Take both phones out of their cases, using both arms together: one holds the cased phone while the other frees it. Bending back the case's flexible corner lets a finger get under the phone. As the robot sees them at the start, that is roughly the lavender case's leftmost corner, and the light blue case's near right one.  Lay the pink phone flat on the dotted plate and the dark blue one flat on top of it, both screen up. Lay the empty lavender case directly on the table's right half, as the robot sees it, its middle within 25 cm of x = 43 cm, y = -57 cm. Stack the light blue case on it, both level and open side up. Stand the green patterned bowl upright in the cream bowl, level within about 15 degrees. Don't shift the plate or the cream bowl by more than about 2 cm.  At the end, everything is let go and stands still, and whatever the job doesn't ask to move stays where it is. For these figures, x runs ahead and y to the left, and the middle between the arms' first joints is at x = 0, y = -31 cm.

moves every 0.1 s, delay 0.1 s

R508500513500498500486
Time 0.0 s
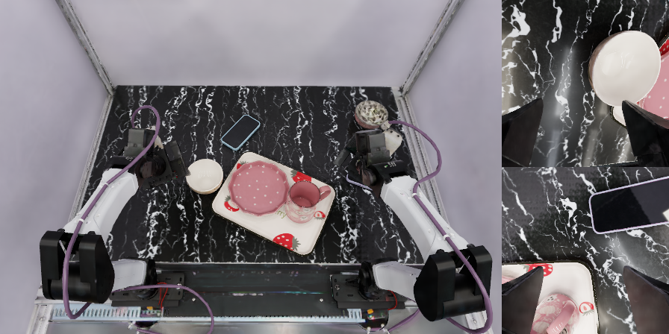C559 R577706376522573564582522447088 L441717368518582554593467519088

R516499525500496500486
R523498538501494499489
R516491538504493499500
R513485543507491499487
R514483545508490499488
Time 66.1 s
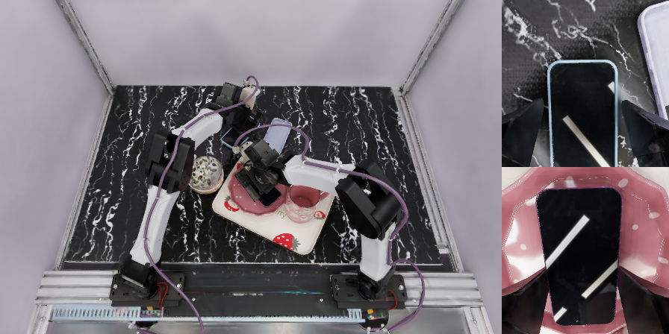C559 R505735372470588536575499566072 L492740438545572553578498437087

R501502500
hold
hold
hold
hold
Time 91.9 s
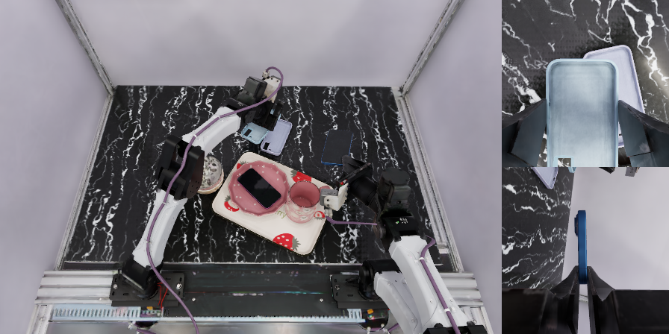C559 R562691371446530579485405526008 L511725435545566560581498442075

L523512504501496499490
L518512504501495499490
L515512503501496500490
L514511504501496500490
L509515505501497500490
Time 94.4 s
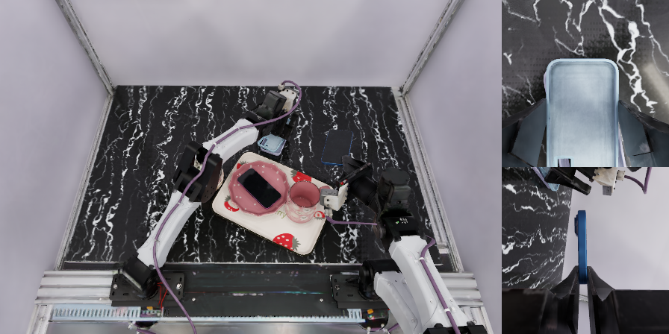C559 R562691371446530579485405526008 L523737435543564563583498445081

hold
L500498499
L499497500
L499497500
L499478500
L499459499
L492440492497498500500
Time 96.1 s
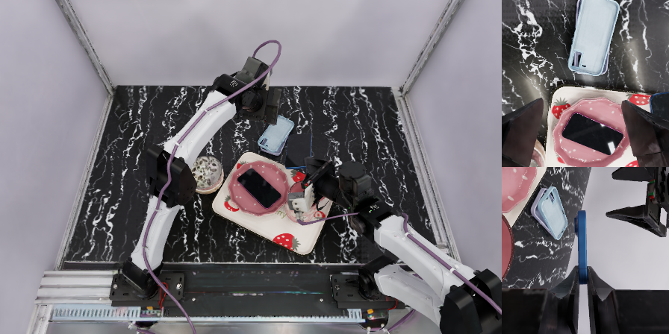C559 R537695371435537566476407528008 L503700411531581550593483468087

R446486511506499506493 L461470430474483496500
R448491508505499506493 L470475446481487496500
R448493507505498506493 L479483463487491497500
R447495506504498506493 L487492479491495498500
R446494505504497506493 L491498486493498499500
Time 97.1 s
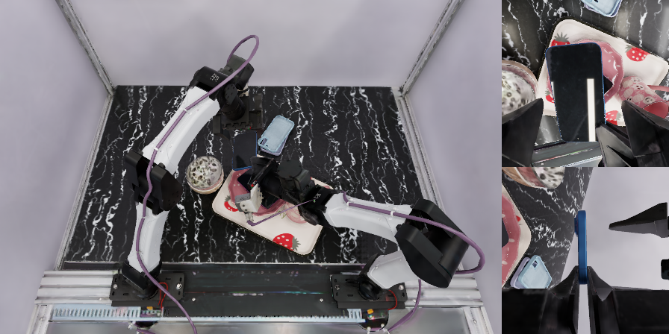C559 R500697373425535557473406521008 L492693389526591531597475493087

R502490504502503505493 L500492498
R501491503502502504493 L500494499
R501494502501502503493 L501498501
R501497501 L501500502
L501501502
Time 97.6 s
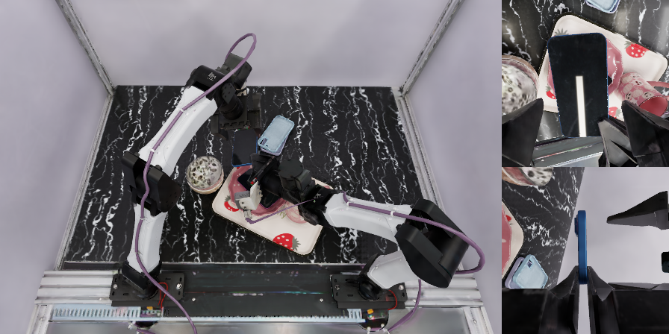C559 R500694374426530559477405520008 L491690388526591531596474493087

L501501502
L501501502
R501501499 L501501502
L501501502
L501501502
L501501502
L501501502
R500501498 L502501502
L502501502
L502501501
R500502499 L502501501
R500502499 L502501501
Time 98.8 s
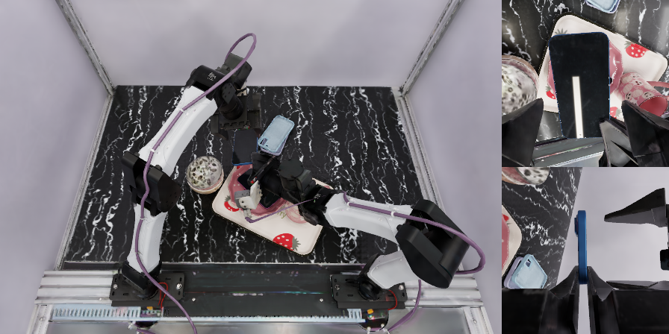C559 R500694374426530560478404520008 L491690388526591531596474493087

R500503499 L501501501
R500503499
R500503499
R500503499
R500503499
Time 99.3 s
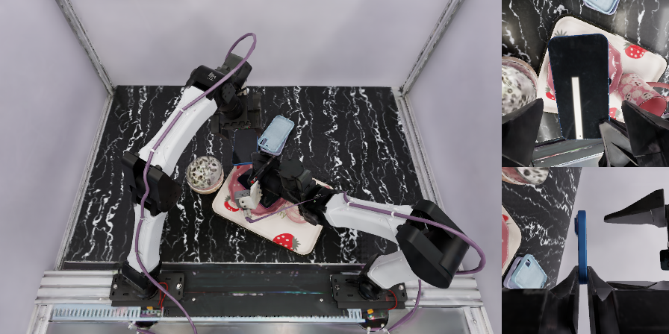C559 R500694374426529560478404520008 L491690388527591532596474493087

R500503499 L502509498499498501500
R500503499 L504515496499495501500
R500502499 L504518495498494502500
R500502499 L502517494498494502500
R500502499 L502506495501496500500
L500505496502496500500
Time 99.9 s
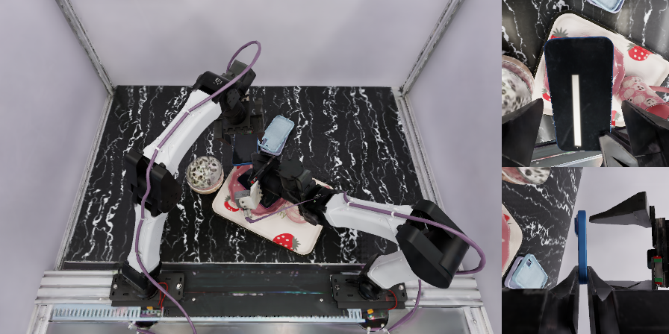C559 R500694374426530560478405521008 L493696387525592529597475497087

L498504496502497500500
L499500496503497500500
L499499497503498500500
L499500496503498500500
L498499496502498500500
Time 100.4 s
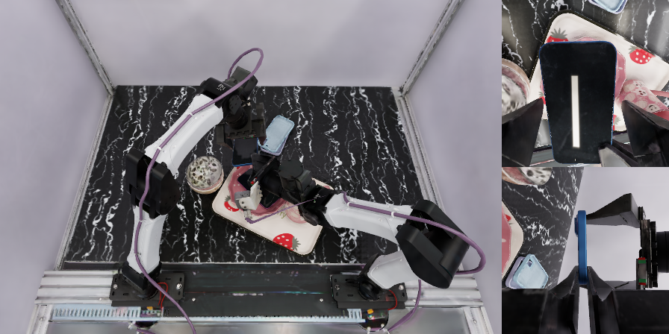C559 R500694374426530560478405521008 L494701387525592530597475498087

L497497496
L497493496502498501500
L496493496
L496493495
L496493495
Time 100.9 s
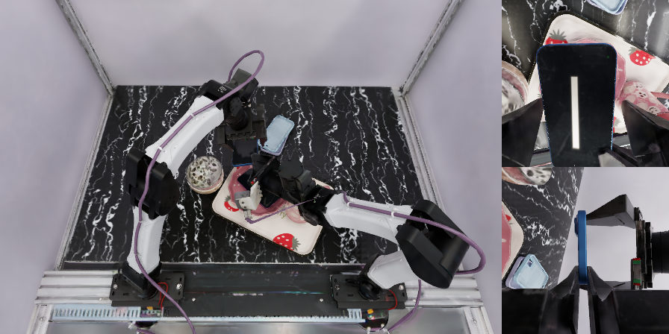C559 R500694374426530560478405521008 L494702387525592530597475498087

L496494495
L496496496
L497500497
L498503498
L499505499
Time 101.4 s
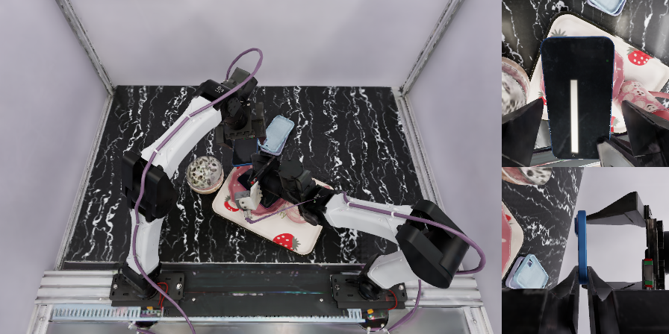C559 R500694374426530560478405521008 L494699386524591533597475499087

L499504499
L499504499
L499504499
L500504499
L500504500
L500503500
L500503500
L500503500
L501503500
L500503501
L500503501
L500503500
L501502500
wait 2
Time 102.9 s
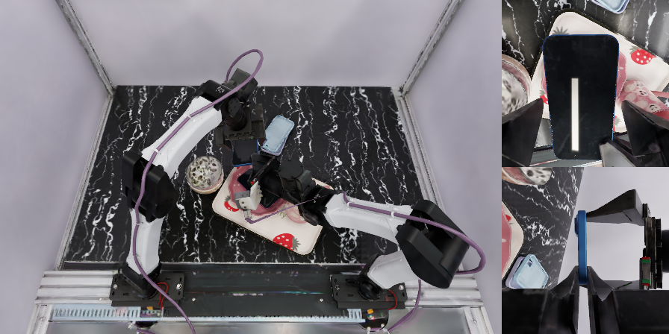C559 R500694374426530560478405521008 L493700386523592532597476500087

hold
hold
L500500500
L500502499
L500503499
hold
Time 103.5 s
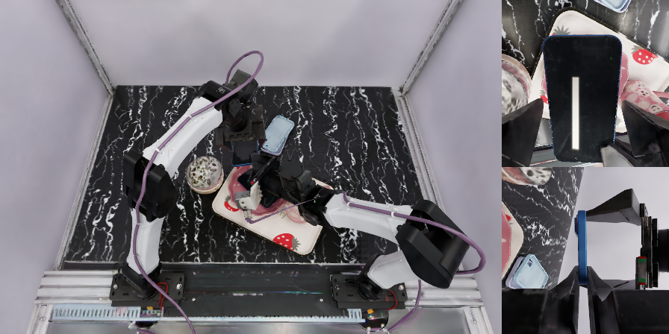C559 R500694374426530560478405521008 L493701385522593530597477500087

L502497502503500498500
L503494503503500497500
L503494503503500497500
L503491502503500497500
L502491501503501498500
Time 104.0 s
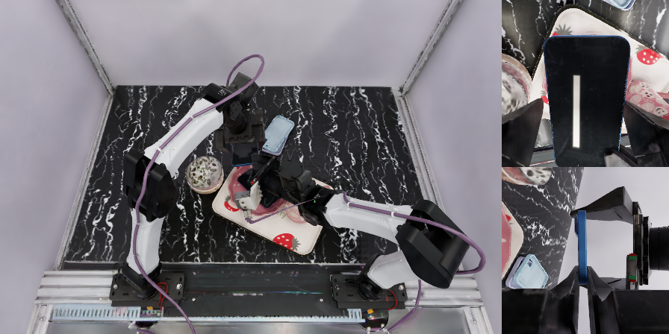C559 R500694374426530560478405521008 L493703385522593530597477500087

L501492500
L500493499
L500495499
hold
hold
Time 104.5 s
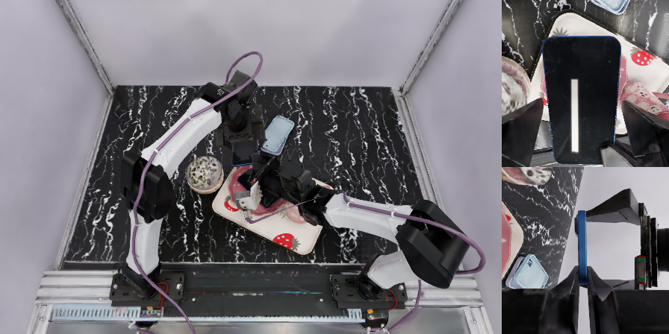C559 R500694374426530560478405521008 L493701386524592532597475499087

L500502499
L500502499
L500502499
L500502499
L500502499
L500502499
L500502499
L499502500
L499502500
L499502500
hold
hold
L499502500
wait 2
L500502500499499500460
L500502500499499500460
L500502500499499500460
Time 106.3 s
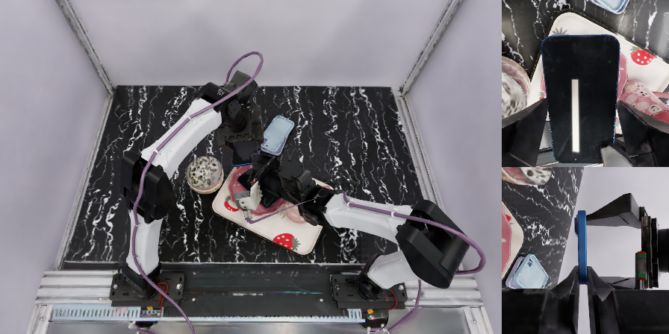C559 R500694374426530560478405521008 L493701386524592533597475499075

L500501500500499500460
L500501500500499500460
L500501500500500500460
R500500500500500500521
R500500500500500500521
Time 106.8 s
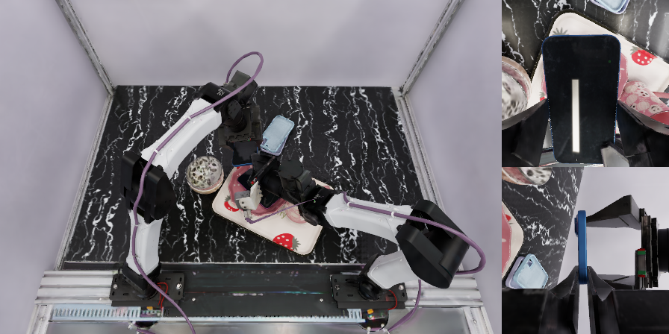C559 R500694374426530560478405521008 L493701386524592533597476499072

R500500500500500500519
R501504500
R501505499 L502498502
R501506499 L501498502
R502505499 L501498502
R512498491 L501498502
R523491482 L501498501
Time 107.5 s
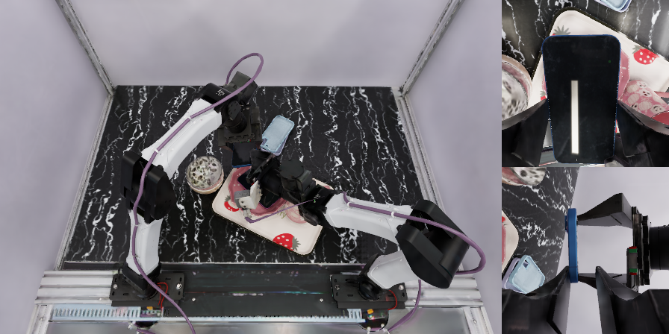C559 R500693374425528560479404519027 L493701385523592532597476499072

R541486487493505502511 L502498501
R553484496488510506511 L501499502
R562489514480517511524 L501499502
R567504525471521512516 L500499502
R565511529466521514525 L500502498502491503490
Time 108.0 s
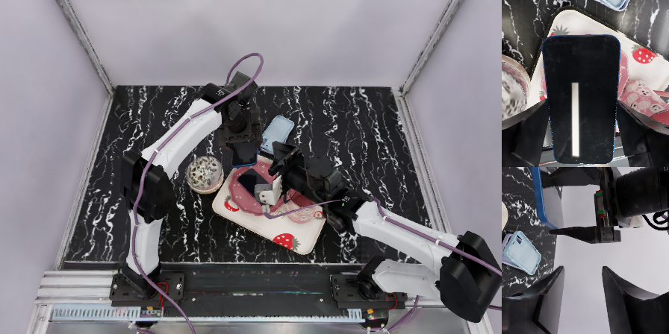C559 R517682373430525567490404525047 L493701385524592531597475499072

R562506530464521517514 L499506495502483506490
R555503528465521520517 L499510491503476509490
R550505527465521522508 L498510489504472510490
R541514528464521522511 L497514488505469511490
R536524529463521522507 L494517488505467511490
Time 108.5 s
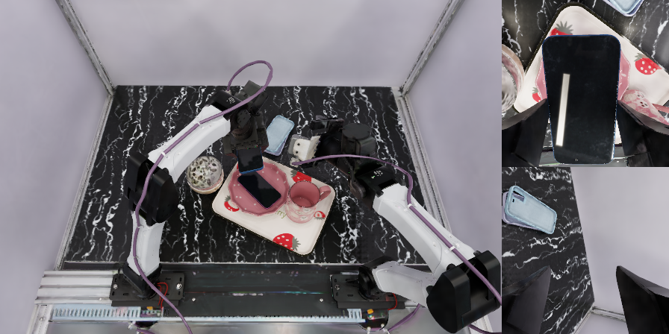C559 R542677387447535577522417552073 L496705382512592536597482514072

R531528530463522523510 L495525486504467512490
R527528530464522523507 L496532484504468513490
R524527532465523524508 L498539483503469513490
R522528532466524524500 L498543481503470514490
R520530532466525524500 L497541482504471514490
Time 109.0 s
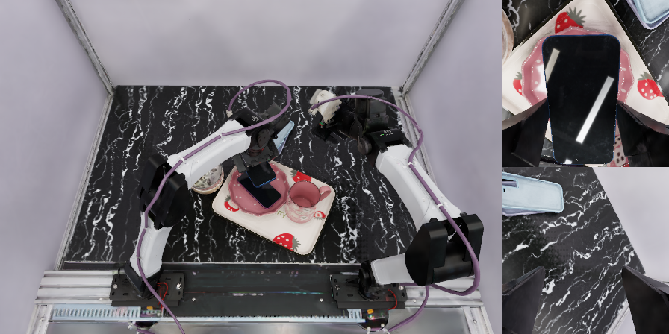C559 R555682403459551575555448565086 L501714375491591540589490544072

R519531531466526524500 L496539482505471514490
R519530531465526524500 L492525488504478511490
R520530530465526524500 L489510495504484509490
R514525516473519518500 L487495502504490506490
R507522501480512513500 L486488505505494505490
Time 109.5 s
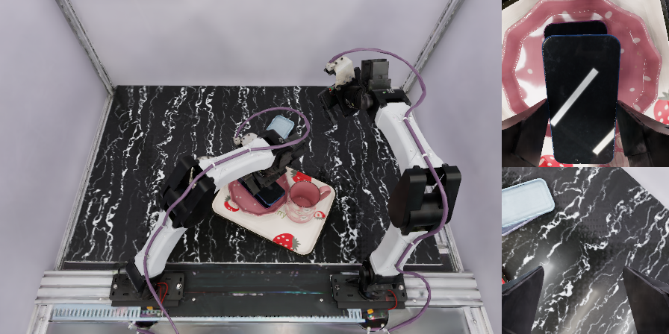C559 R563688420467565568582485555087 L506728367475590536578497563072

R499517488486506508500 L487489505504496505490
R497510490491502506500 L487490504503497506490
R497507494494501505500 L488490503503498505490
R497506496495501504500 L491492502502498504490
R498505498496500503500 L492497501501499503490
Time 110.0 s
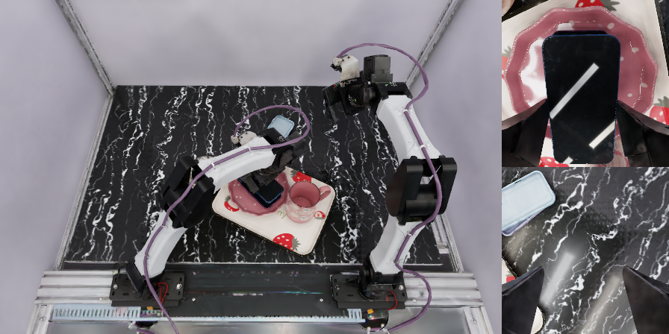C559 R565692419467571563587497549087 L504726368471588538575497566072

R499504500497500502500 L495498500
R500503501 L498498501
R500504501 L500499500
R501502500
L502499500
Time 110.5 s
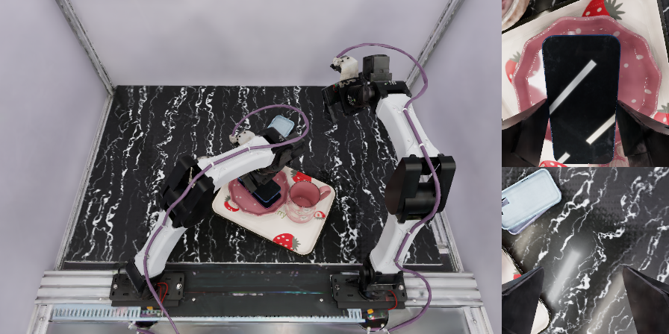C559 R564693419465572560587501549087 L502726369468587538575499567072

L502499500
L502499500
L502499500
L502499500
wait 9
L504507499500500501490
L506513499501500502490
L507517499501500503490
L505523499500500504490
L503526499500500504490
L501527499500500504490
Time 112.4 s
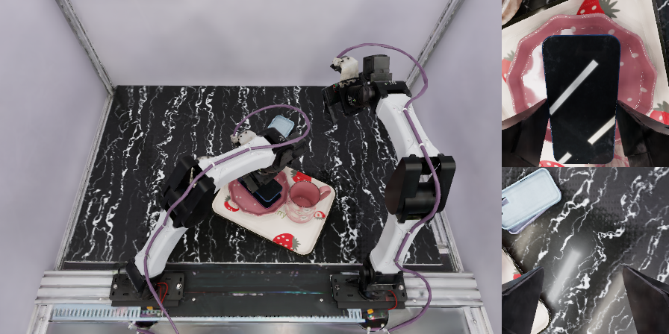C559 R564693419465572560587501549087 L504727369469587539575497566072

L499524499500499504490
L496525497500499505490
L494528496499499506490
L493530495498499507490
L493529494498499507490
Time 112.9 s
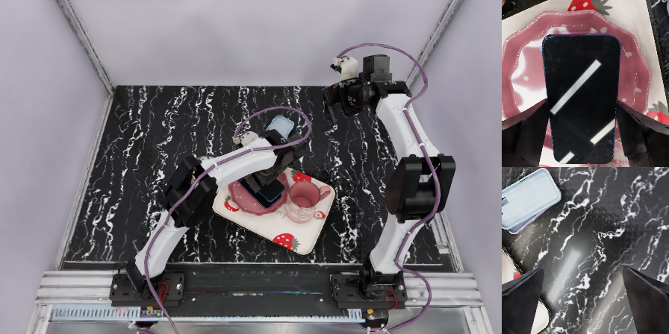C559 R564693419465572560587501549087 L506729370471587540575495566072

L492528494498499507490
L492525494498499506490
L492524494498499506490
L492523494498499506490
L492522494498500506490
